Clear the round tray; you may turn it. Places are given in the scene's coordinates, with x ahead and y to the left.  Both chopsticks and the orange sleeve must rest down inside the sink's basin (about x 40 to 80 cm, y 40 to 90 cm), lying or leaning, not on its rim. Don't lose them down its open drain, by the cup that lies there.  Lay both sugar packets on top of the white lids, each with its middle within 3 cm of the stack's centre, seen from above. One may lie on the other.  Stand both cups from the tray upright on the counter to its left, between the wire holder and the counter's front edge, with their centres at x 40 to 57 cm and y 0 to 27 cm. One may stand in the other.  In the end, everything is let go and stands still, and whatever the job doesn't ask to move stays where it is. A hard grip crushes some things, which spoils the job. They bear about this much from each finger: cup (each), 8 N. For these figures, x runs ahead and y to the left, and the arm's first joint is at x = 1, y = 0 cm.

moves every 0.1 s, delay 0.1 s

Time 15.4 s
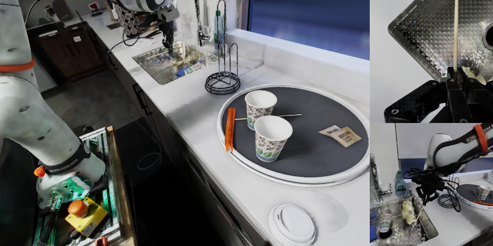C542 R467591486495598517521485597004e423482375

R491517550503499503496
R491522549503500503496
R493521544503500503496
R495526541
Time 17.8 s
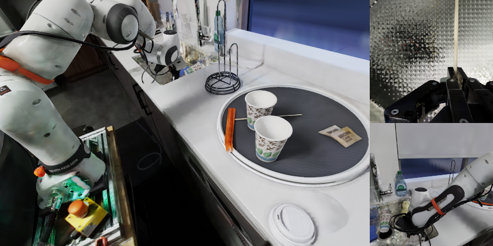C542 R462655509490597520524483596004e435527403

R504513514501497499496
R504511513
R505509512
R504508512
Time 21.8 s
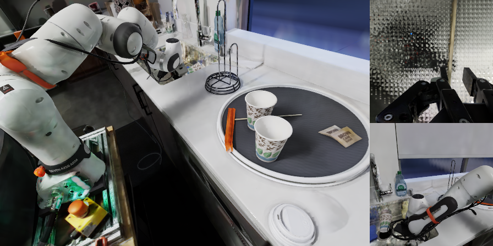C542 R463665512491598520521482596025e433539407

hold
hold
hold
hold
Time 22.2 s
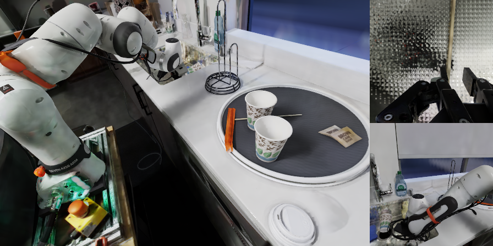C542 R463665513491597521521482596025e433539407

hold
hold
hold
hold
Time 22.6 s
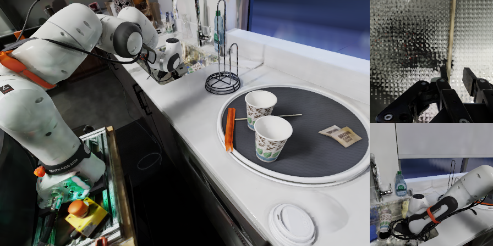C542 R463665513491597521521481596025e434538406

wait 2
R499477498
R498453497
R498432495
R496419492
R494416487
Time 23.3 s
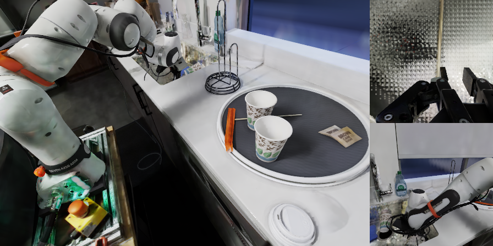C542 R464656514491597523521479596025e434533405

R493417483496500501500
R492420481496500501500
R493422481496501501500
R494427478496501501500
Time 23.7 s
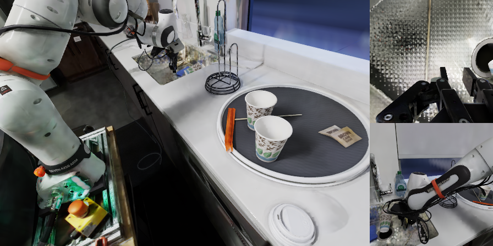C542 R463631514491597524520478596025e432514400

R496430476497501501500
R499438470497501501540
R501443464497501501540
R504452455494504496540
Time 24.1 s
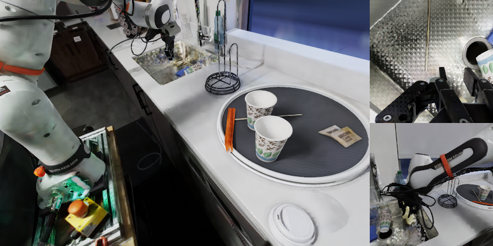C542 R463607510491597523520479596032e428499392

R507458449491506491540
R508467445489507489537
R510474444488509487528
R510480448489509487519
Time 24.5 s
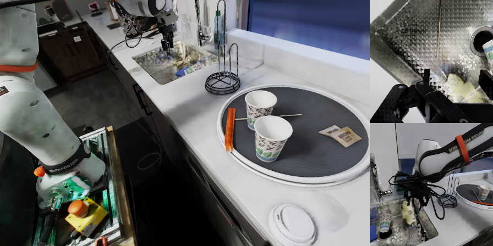C542 R465595497498598518522483596070e423488384

R512485448490509487509
R513488448490508487500
R514489446491508487500
R511490459493507489500
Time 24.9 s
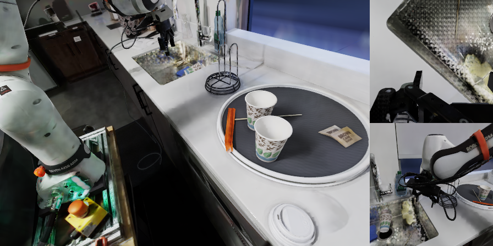C542 R468591483509599509526489596084e417480378

R511489459493507489500
R512489459493507488500
R514488454492508487500
R511489463494507490500
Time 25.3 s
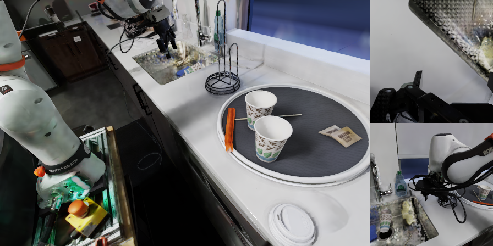C542 R472590471519598502530493595084e413476372

R511488461494507489500
R513487459493507488500
R514487454492507487500
R511488464494506489500
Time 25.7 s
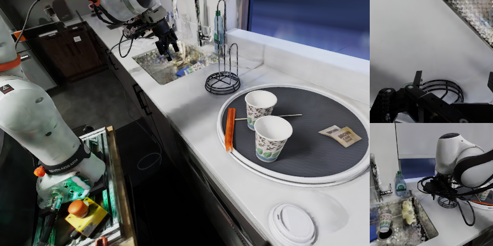C542 R475589459527596495534496594084e410473367

R512487463495506489500
R514487460494507488500
R516486455493507487500
R513487466495506489500
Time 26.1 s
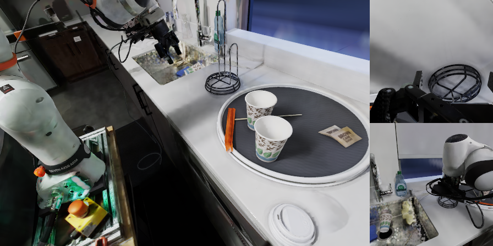C542 R478588447534593487538498592084e407470363

R514488466495506489500
R517488463494506488500
R520489458493507486500
R517490468495506489500
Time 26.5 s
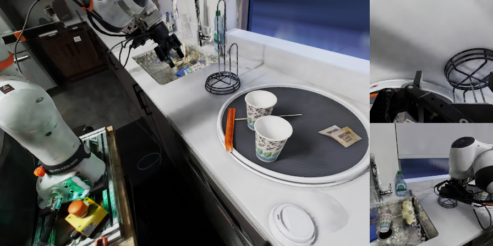C542 R481587436541589480543501590084e405469359

R519490468496505489500
R522490466496504488500
R526491460496503487500
R521491469497503490500
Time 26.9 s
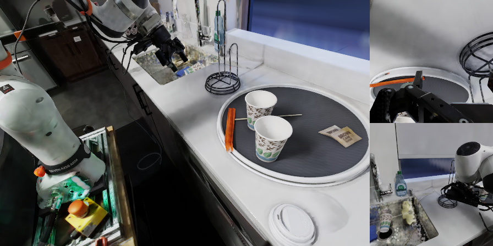C542 R485587425548584473546502589084e404468356

R522492468497502490500
R525493468498501489500
R528494463497501488500
R523494472499501490500
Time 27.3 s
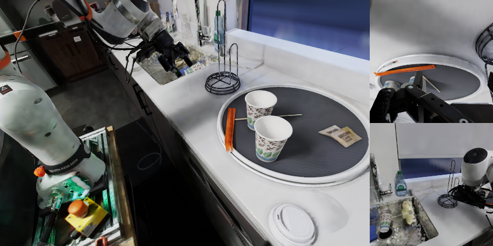C542 R491588414553579469548503588084e404467353

R525496473499500491500
R527497473499499490500
R531499469499499489500
R526498476500500491500
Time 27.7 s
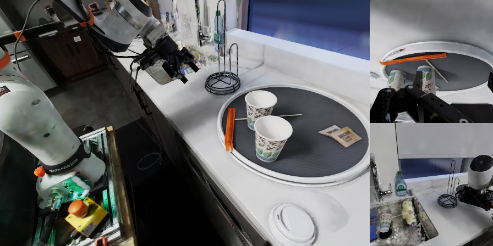C542 R496589403558573465548504588084e404467351

R527499476500500492500
R529499475500499491500
R533501471499499490500
R528501478500499491500
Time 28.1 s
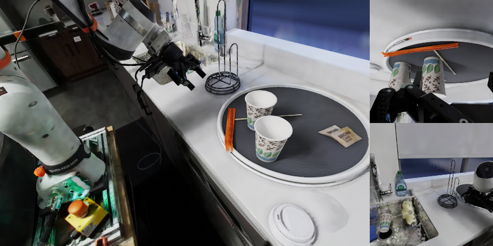C542 R502590393563568462549504587084e405467350

R529504478500499491500
R532506478499499491500
R535508476499499491500
R531508482500499492500
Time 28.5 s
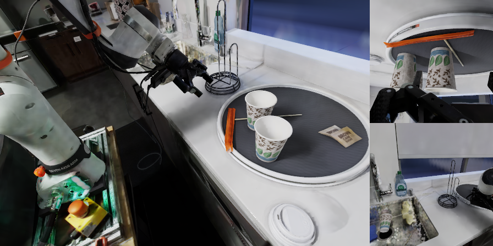C542 R508591383568562460549503587084e407467349

R530510487501499494500
R528511493502498496500
R528510497502498497500
R529509499502498497500
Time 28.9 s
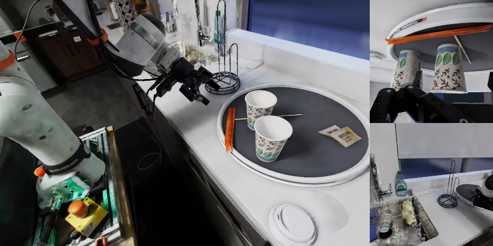C542 R513595376569559459549503587084e410468351

R528507501502499497500
R527506503502499497500
R526505504502499497500
R525505504502498497500
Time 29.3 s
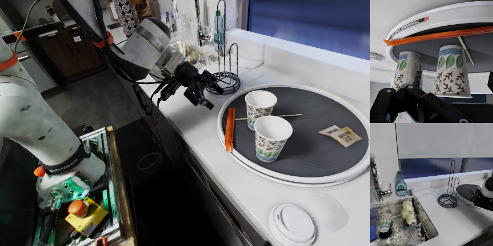C542 R516597374569559459549503587084e413469352

R524505504502498497500
R524505503502498497500
R522503504502498497500
R520501506502498497500
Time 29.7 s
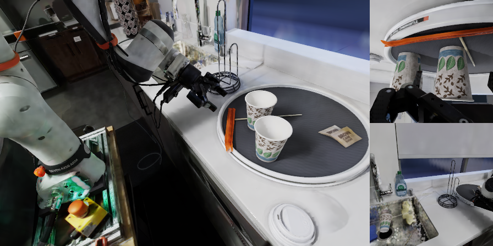C542 R518599373570559459549503587084e415470353

R519500507502498497500
R518499508503498497500
R517499508503499497500
R517499507502499497500
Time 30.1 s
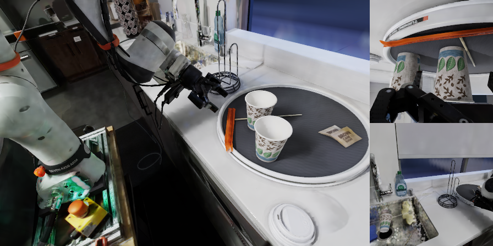C542 R519599373570558459549503587084e416470354

R514499506
R510501504
R505501503
R502501501
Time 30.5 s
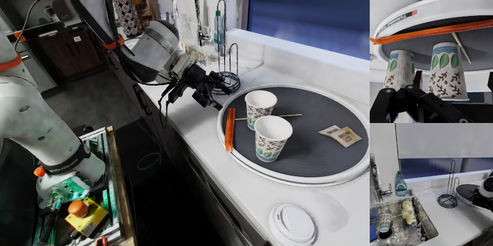C542 R523599374572557460548500588084e417471355

hold
R498499500
R498498499
R498498499
R498498499
R498498499
R498498499
R498498499
R498498499
R498498499
R498498499
R498499499
R498499499
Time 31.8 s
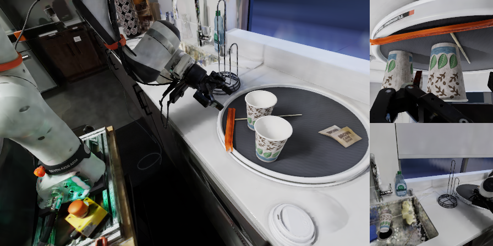C542 R523599374572557460548500588084e418471355

hold
hold
hold
hold
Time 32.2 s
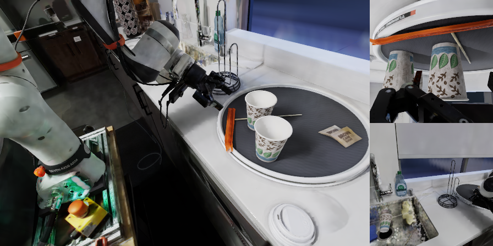C542 R523599374572557460548500588084e417471355

hold
R512508495
R523516489
R523517489
R531524488
R535527490
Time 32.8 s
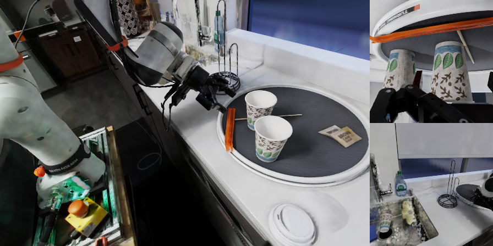C542 R526600370572557460548501588084e420472355

R532525495
R532523495
R531519495
R526515498
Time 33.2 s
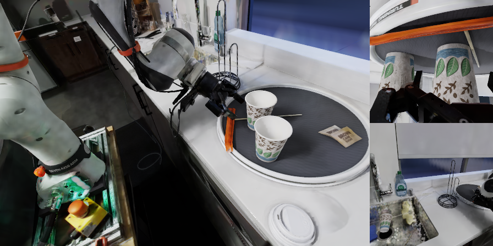C542 R533605366571557460548501588084e426475357

R525512497
R523510498
R522509498
R518509500
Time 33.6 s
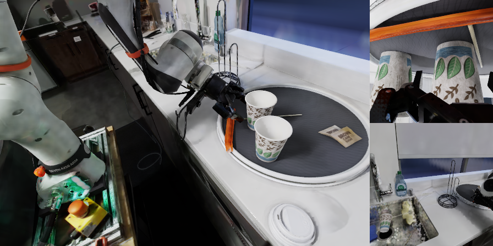C542 R538606364571557460549501587084e429477358

R517509500
R516509501
R516509500
R517509500
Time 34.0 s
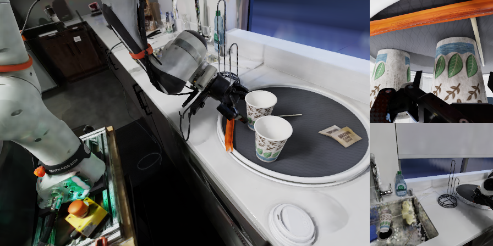C542 R541606363571557460549501587084e430478358

R517509499
R515509500
R512509502
R510509503
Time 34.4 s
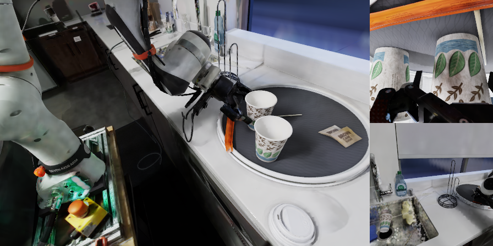C542 R543606362571557460549500587084e432479358

R508508504500499500491
R507507504500499500491
R505505502501499500494
R503503501
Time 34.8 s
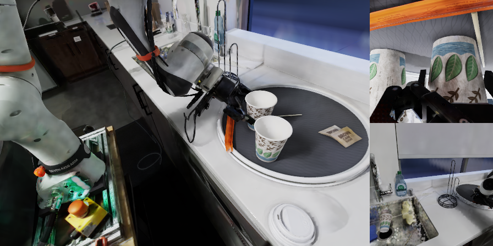C542 R545608362572557460548501588074e433480359

hold
hold
R499498500
R498498501
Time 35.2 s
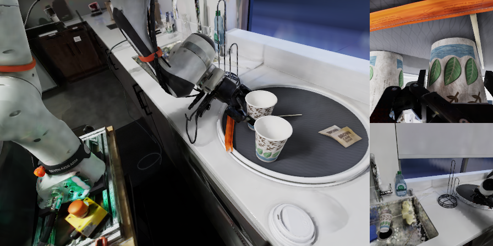C542 R546609362572558461548500588076e434481359

R498498500
R498498500
R498498500
R498498500
R498498500
R498498500
R498498500
R498498500
R498499500
R498499500
R498500500
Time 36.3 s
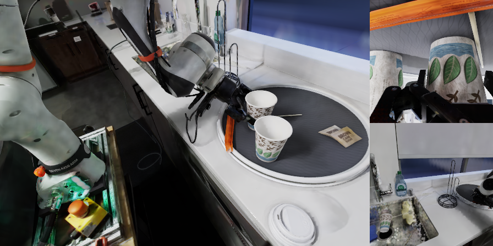C542 R546608363572558461548499588076e434481359

hold
hold
hold
hold
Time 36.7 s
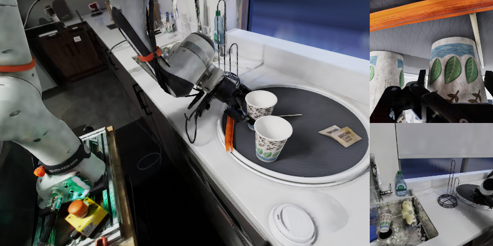C542 R545608362572558461548499588076e434480359

hold
R500494500
R500487500
R500481500
R499477500
R498469499
R497462498
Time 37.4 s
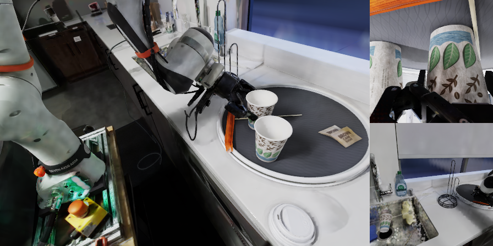C542 R546603363573557462547498588076e431478357

R497470497
R496481496
R495493495499502503500
R496501495499502503500
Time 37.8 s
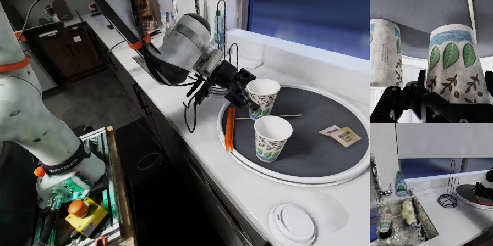C542 R546594364574556463547498588076e426475354

R497503495499502503500
R499503496499501502500
R500502497
R501501497
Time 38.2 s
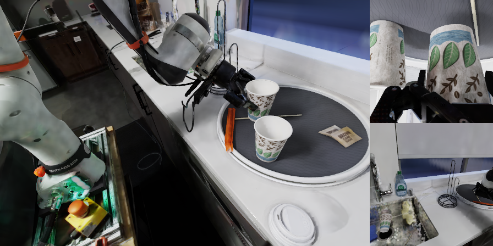C542 R545594363572557462547499588076e426475354

R501501498
hold
hold
hold
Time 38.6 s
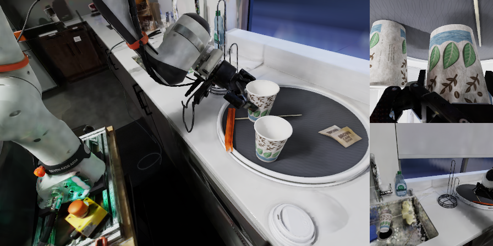C542 R545594362572558461548500588076e426475354

hold
R492500513
R483500525
R474500536499499500500
R476497530
R473494530498499499500
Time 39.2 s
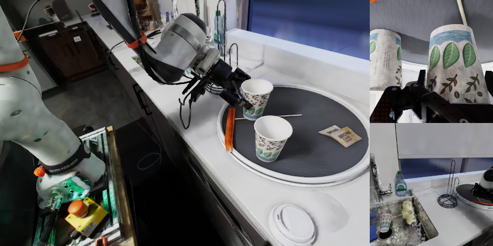C542 R542596369571559462547499588076e425474355

R472493529498499499500
R469492532498499498500
R475492525
R473492527499499498500
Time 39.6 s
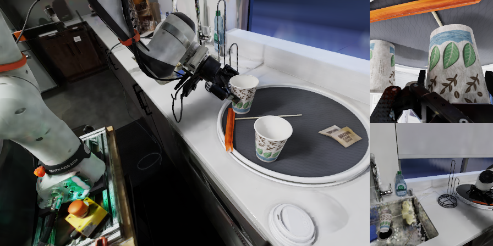C542 R536596377572559463546500589076e423474356

R472492528
R469492532499499498500
R475492525
R474492526498499497500
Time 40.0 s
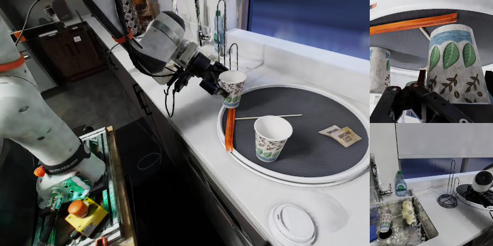C542 R527596388572560465544500590076e419473358

R473492527
R469492532
R475492525
R474492527499500498500
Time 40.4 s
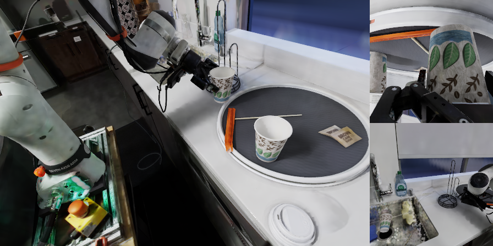C542 R520596397573559466542500591076e417472360

R474492527499499498500
R471492532
R477492525499499497500
R476491527499499497500
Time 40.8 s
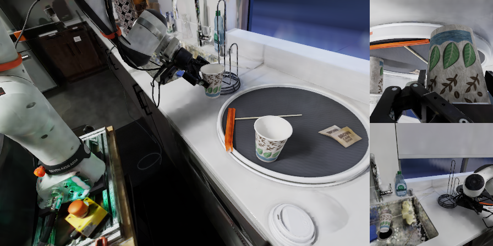C542 R512596406573560467541500591076e415472362

R476491529499500497500
R473491533499500497500
R479491528499500497500
R479493530499500497500
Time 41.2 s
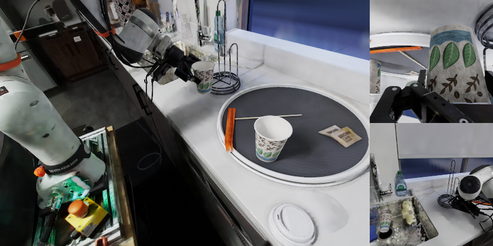C542 R505595415574560468539500592076e413472364

R478494532499500497500
R475495536
R481497530
R480500532499500497500
